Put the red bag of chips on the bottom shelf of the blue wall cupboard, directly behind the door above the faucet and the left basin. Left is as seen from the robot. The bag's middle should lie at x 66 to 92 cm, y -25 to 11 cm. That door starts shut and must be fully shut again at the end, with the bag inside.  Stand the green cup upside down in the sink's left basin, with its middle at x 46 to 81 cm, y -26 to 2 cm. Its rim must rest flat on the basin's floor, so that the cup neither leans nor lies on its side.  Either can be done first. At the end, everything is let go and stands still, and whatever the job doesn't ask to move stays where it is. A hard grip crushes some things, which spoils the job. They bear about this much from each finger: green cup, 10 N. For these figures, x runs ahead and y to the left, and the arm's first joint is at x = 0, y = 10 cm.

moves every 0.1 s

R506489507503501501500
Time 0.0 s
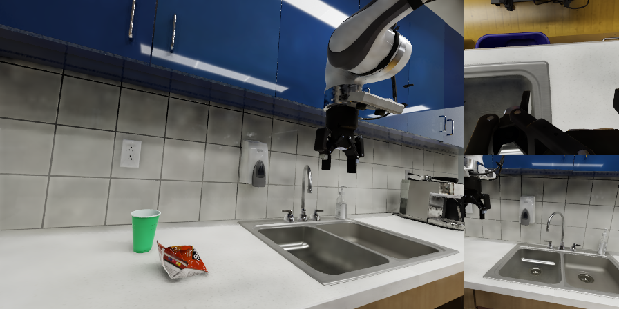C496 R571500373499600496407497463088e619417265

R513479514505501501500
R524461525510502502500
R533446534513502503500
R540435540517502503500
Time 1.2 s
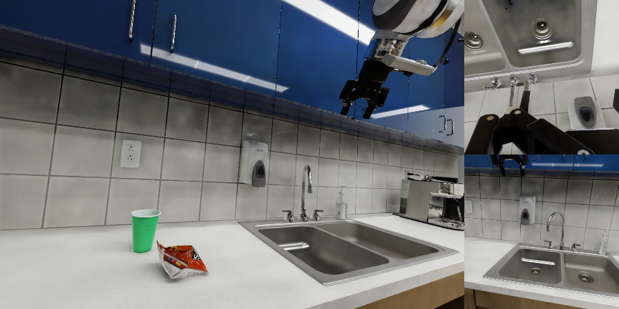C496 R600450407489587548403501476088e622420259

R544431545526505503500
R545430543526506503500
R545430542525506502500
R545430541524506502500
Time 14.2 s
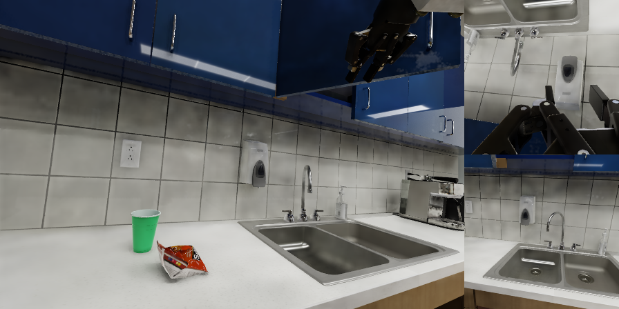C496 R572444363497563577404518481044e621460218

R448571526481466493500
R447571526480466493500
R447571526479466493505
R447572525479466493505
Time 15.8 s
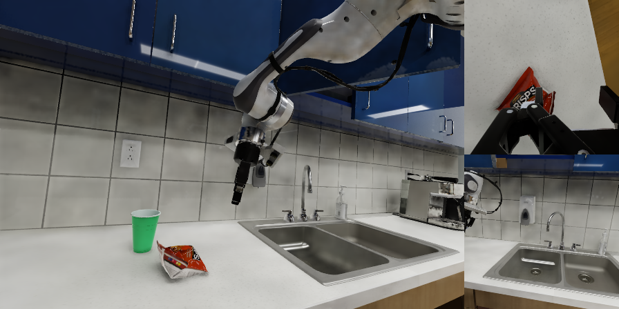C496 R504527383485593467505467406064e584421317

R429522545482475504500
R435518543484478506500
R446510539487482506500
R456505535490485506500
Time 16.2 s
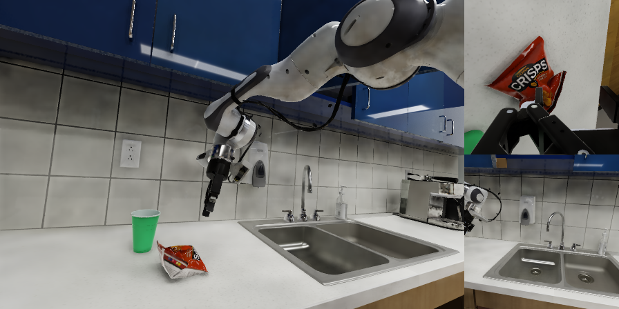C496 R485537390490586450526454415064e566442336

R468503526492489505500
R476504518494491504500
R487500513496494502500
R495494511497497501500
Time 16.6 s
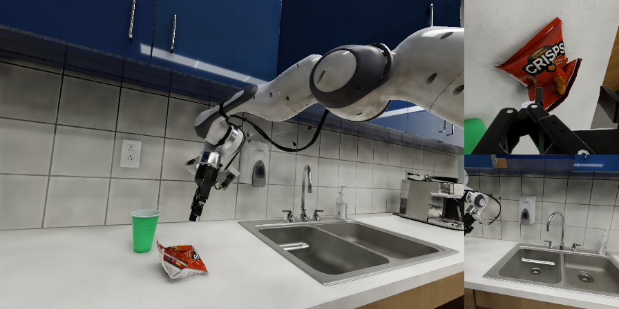C496 R477542393492583445535451420064e560456344

R501489510
R505485509
R507485508
R507485507
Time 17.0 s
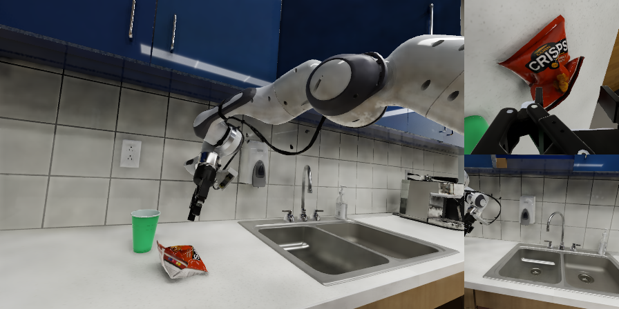C496 R476541395492583444536450421064e559459346

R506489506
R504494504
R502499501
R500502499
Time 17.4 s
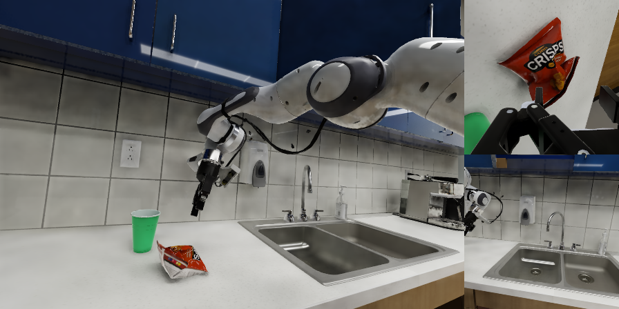C496 R478538396491582443536450421064e560459347

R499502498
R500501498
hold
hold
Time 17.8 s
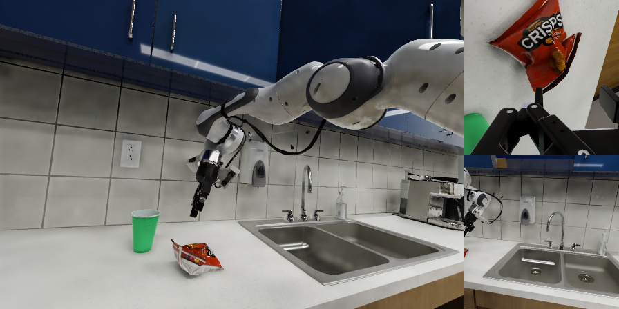C496 R477539396492582443536449422064e560460347

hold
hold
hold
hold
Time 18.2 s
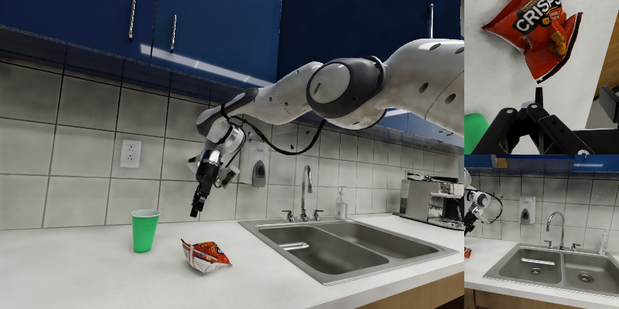C496 R477539396492582443536449422064e560460347

hold
R502499499502494499500
R502498498504489499500
R503498496506478498500
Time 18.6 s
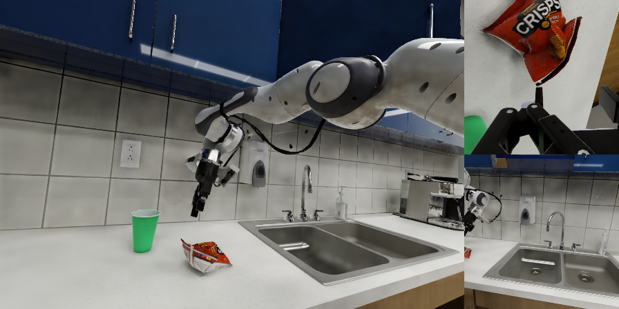C496 R478538395496583445539450422064e559460346

R503499494507469498500
R502503493509461498500
R500507493509456498500
R499510493510454499500
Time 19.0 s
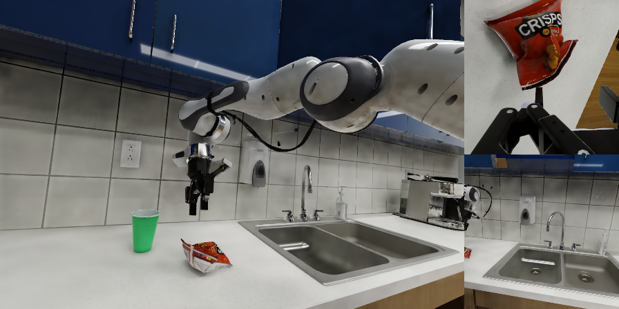C496 R480537392519588457563456436064e554462342

R499510494510453499500
R501509493510453500500
R502508493510453501500
R504505490509452502500
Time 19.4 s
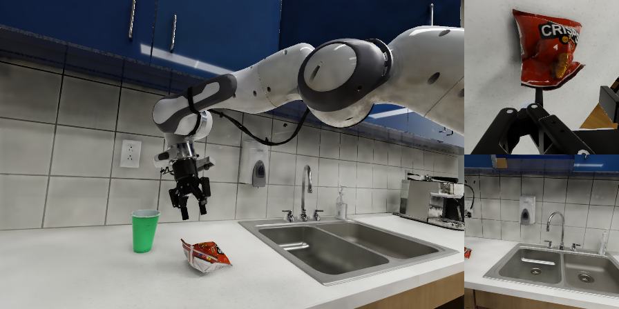C496 R478540391535592481585460466064e549460335

R508502485509452502500
R511499480509452502500
R513498476509452501500
R516497471509452500500
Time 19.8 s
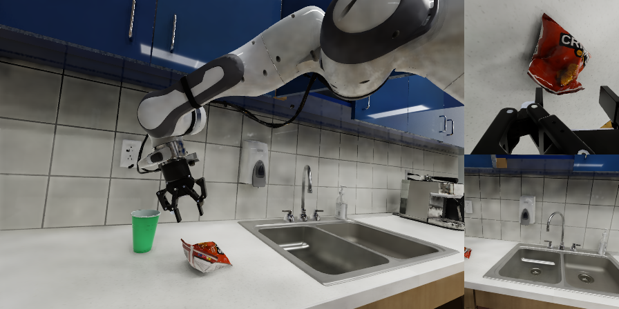C496 R476540389537592511593463503064e552446325

R517497469509452500500
R517497467509452499500
R517496466509451499500
R517497468509453499500
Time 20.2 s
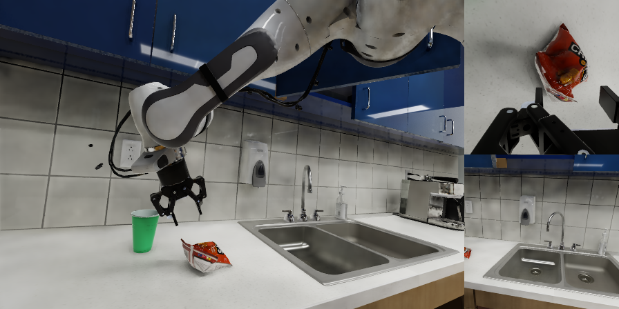C496 R475539383527589538582458540064e560433316

R517498469509455499500
R517500473507461498500
R516502476506465498500
R514507483504472498500
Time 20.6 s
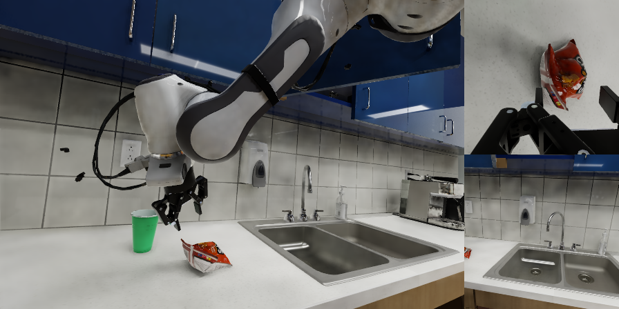C496 R477538377511583555561451562064e569425310

R512511490503478499500
R510510493500485499500
R508507496499491499500
R506504497498494500500
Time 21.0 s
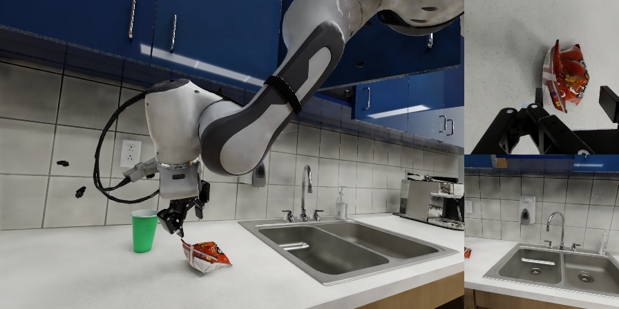C496 R478541375505581558552449568064e571424309

R505501498498496500500
R505501498498496500500
R505501498498497500500
R505501498498497500500
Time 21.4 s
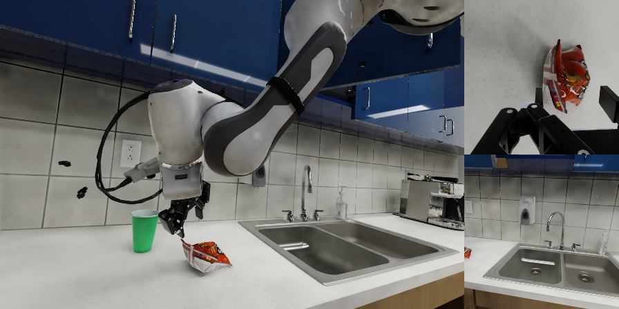C496 R479541375503582557551449570064e572423308

R504500498
R502500498
hold
hold
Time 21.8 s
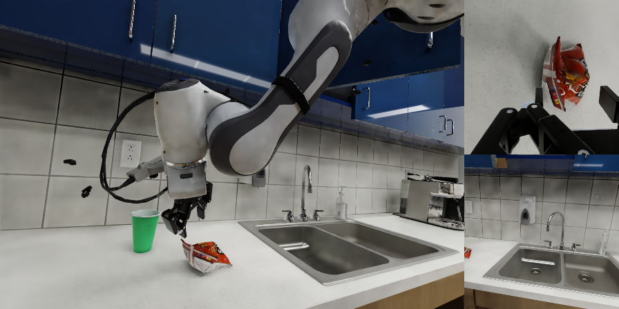C496 R480541375502582557550450571064e573423308

hold
hold
hold
hold
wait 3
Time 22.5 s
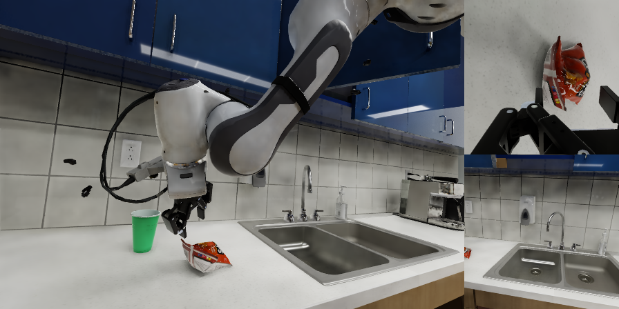C496 R480541375502582557550450571064e573423308

hold
R494509507500503500500
R490517515500505500500
R482524524500508500500
R475530531501511500500
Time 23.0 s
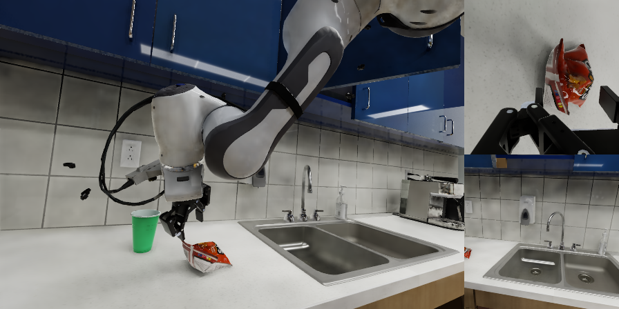C496 R478544377503583556552451570064e570425310

R477534534501510500500
R482536533502509499500
R490537532502507499500
R495537531502505499500
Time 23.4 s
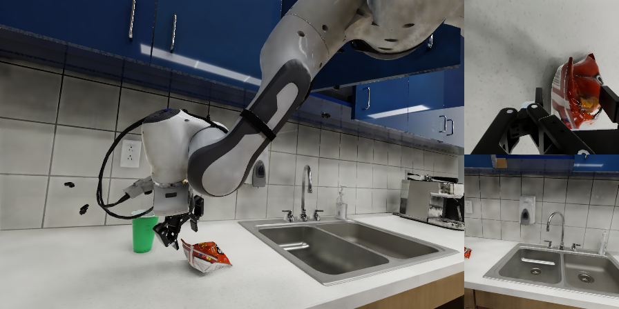C496 R474553384507584554555451568064e562432316

R497531528503504500500
R497526525503503501500
R495517519503502502500
R494510514503501502500
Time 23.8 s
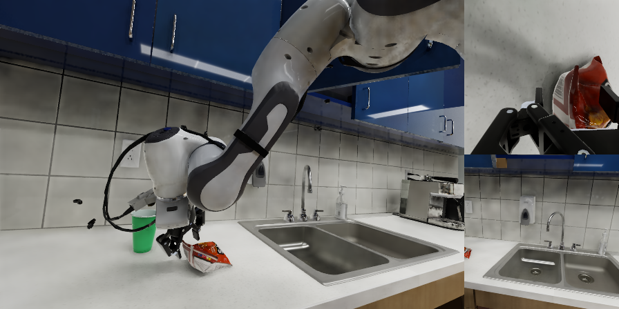C496 R475561389509584554556451567064e558436319

R494505510503501502460
R494502508503501502460
R495502507503501502460
R495502507503501501460
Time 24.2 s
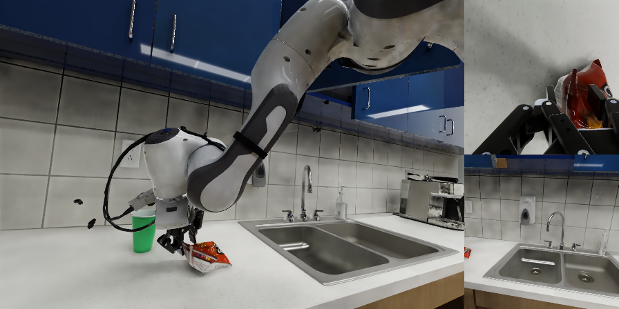C496 R474560390509583555556450566036e558437320

R496504505502501501460
R498506503501501500469
R499506502501501500475
R500506500500501500476
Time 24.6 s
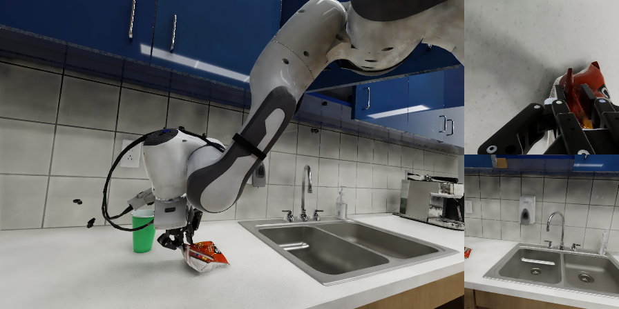C496 R473560392508582556557450565024e557437320

R501505500500500499477
R501504499499500499477
R502503499
R502502499
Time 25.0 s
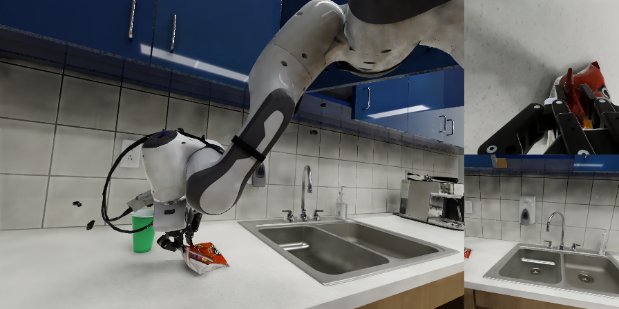C496 R473561392508582556557450565023e557438320

R502501499
R502500499
R502500499
R502500499
R502500499
R502500499
R502500499
R502500499
R502500499
R502500499
R502500499
R502500499
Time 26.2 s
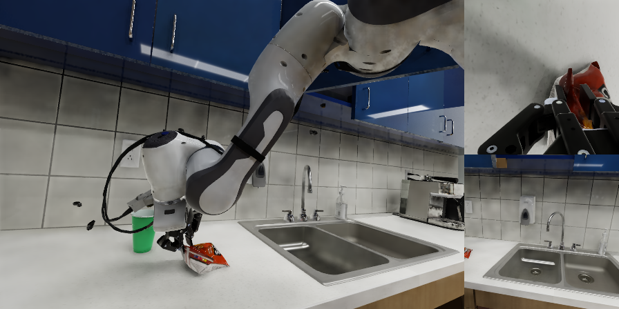C496 R473561392508582556557450565023e557438320

hold
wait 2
R504491499501502501490
R506482500501503503490
R517469503502510509490
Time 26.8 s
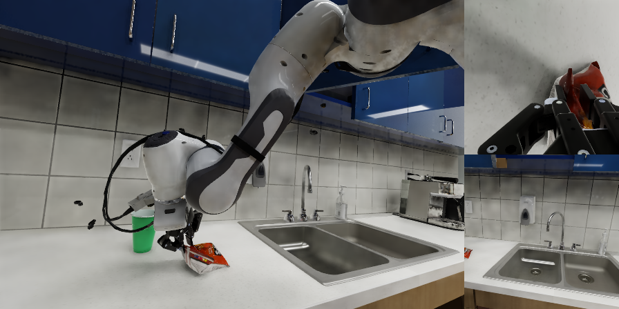C496 R474561392509583555559451564023e558437320

R528456506503516515490
R541447509505524523490
R549442511506529529480
R557445511507533533485
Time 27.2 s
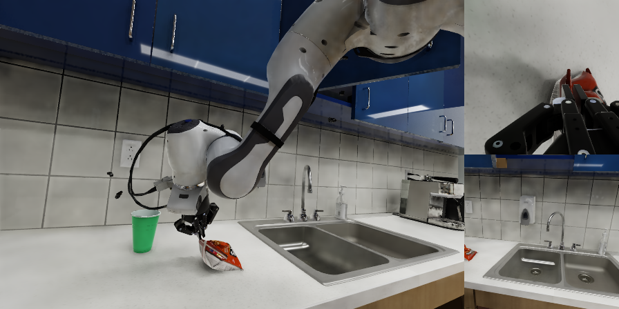C496 R485552396508583555581462545004e566430318

R561448510508534534492
R563453509507535535500
R562456507506535536500
R500500500500500500500
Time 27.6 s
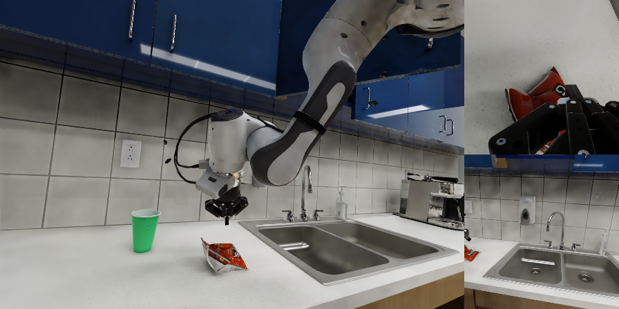C496 R503543402504581558598486512000e578422314

R500500500500500500500
R485505497500495497500
R485503500500497498500
R487495505
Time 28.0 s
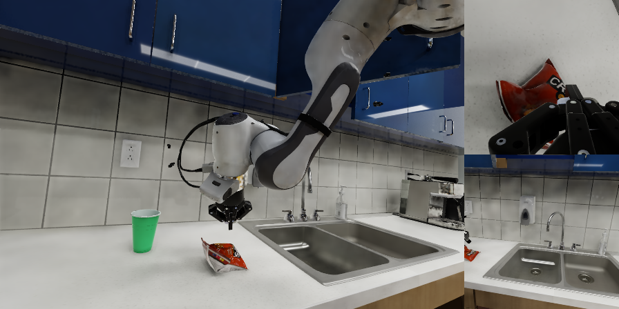C496 R504547400505583556598485514000e579422314

R488489507
R489486507503499501500
R489485506503500501500
R491488505503500501500
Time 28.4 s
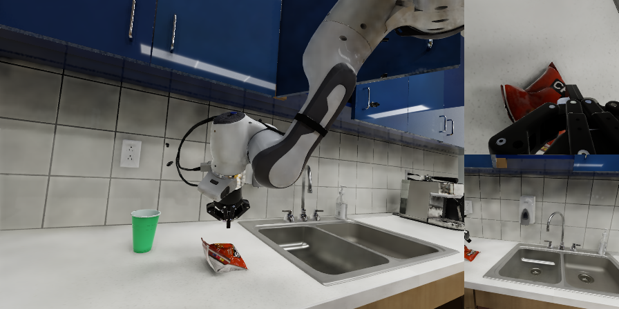C496 R502545401505582556598485514000e578422315

R494491502
R498496500
R501498500
R503499501
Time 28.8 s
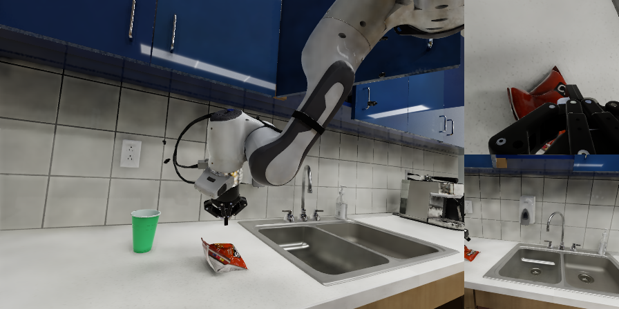C496 R501544401504582557598485514000e578422314

R503499501
R502499501
hold
hold
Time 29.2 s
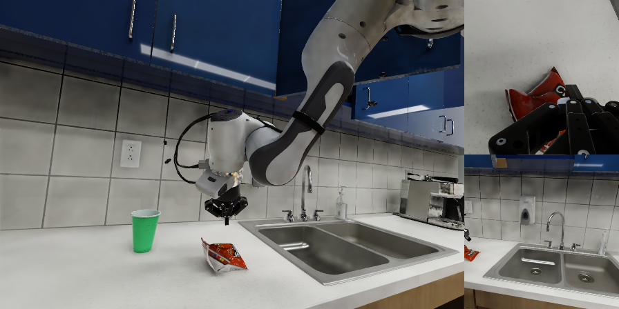C496 R501544402505582557598485514000e578422314

hold
R497499496499498497514
R493498494496497495509
R484495487491493487531
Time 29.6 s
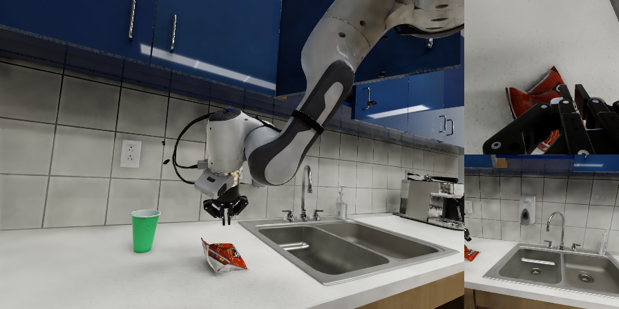C496 R501543401506582557597482516013e577422314

R474493482486490481522
R462492477481486474540
R453495474477484470540
R451500475477484471531
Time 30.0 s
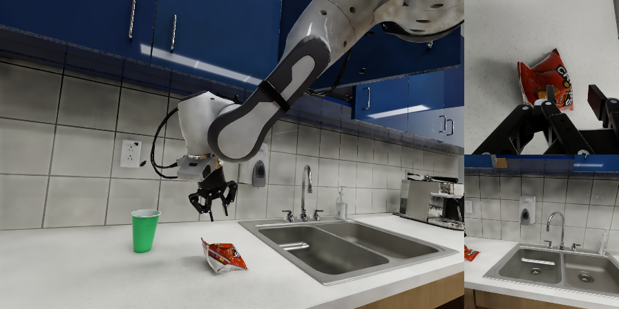C496 R494537393522586546587461530046e573425314

R451505479477484473522
R459509485480487478513
R465511490482490482500
R475512495486493489500
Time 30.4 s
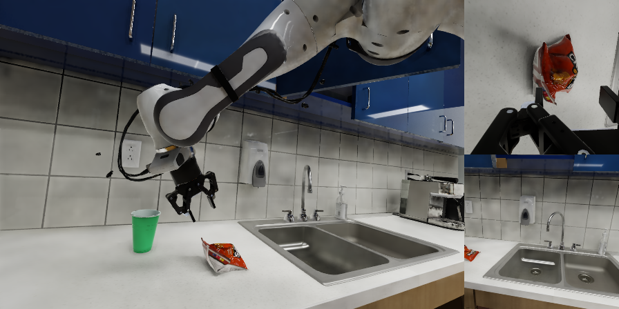C496 R484536388537585537572448546064e562433318

R482511498489496494500
R488510500492498497500
R492508499493499499500
R493507498494499499500
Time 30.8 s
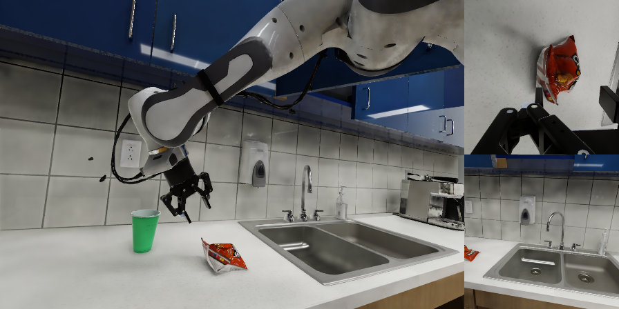C496 R482537388540585535569447549064e558437320

R494507497494499500500
R495507498495499500500
R497506499496499500500
R499504500
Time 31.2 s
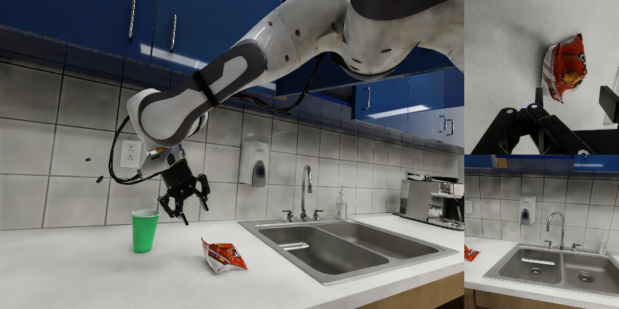C496 R480538387540586531569449552064e557438321

hold
hold
hold
R501499499
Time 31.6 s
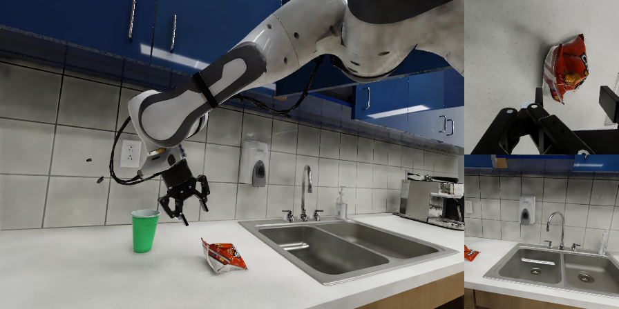C496 R480539388540586530569450553064e556439322

R501499499
R502499499
R502499500
R502499500
R502499500
R502499500
R503512509501501500500
R504524518501502500500
R506537525501503500500
R504546531501503501500
R505550530502502502500
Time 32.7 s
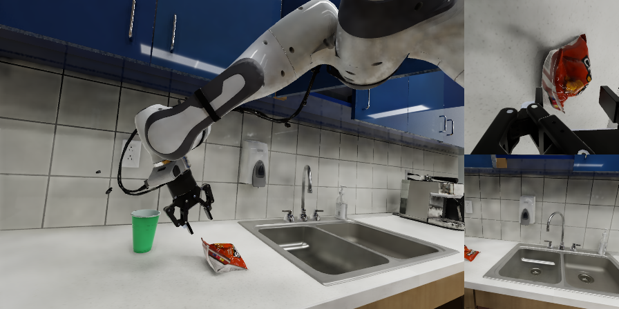C496 R484547392542586528569450551064e555442325

R507551528503501502500
R506543523503500502500
R505536518504500502500
R502523512504500502500
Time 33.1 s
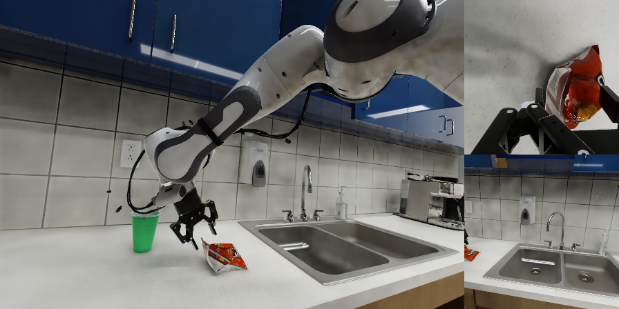C496 R488559398543587526570450551064e554447329

R499512508504500502500
R497506506504499502500
R496503505504499502500
R496503505504499502500
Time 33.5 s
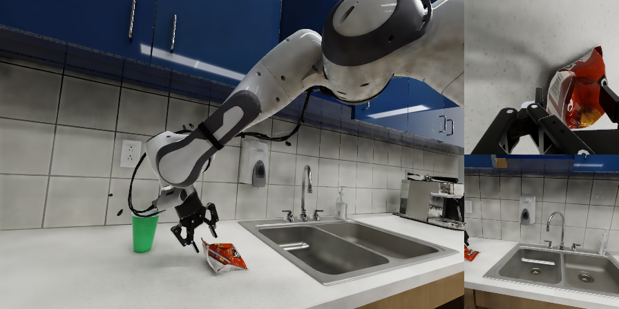C496 R488561398542587526570450551064e554448330

R496503505504499502500
R498503504503500502500
R500503502
R501502501
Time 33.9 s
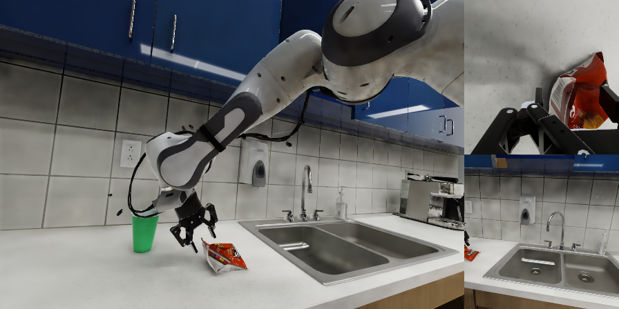C496 R487562399541587529571450550064e554448330

hold
hold
hold
hold
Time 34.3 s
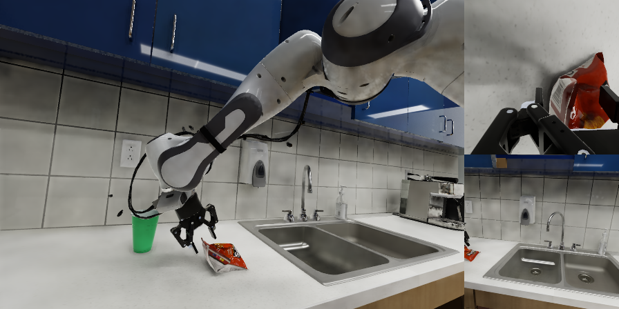C496 R487562399541587529571450550064e554448330

hold
hold
hold
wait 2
R500498500500500500460
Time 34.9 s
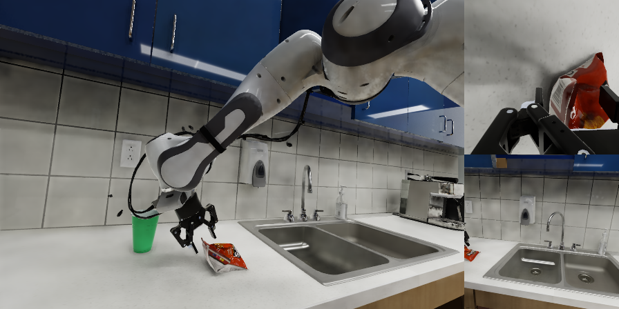C496 R487562399541587529571450550062e554448330

R500499499500500500460
R500499499500500499460
R501500499500500499460
R501500499500500499460
